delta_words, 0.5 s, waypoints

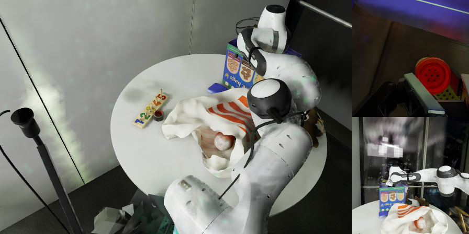R 383 789 977, 7 98 17, 84 4 -54, 50. Camera 868, 1 75 66, 100 -2 0

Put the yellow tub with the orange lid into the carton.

R right 0 tipaway 0 open 16
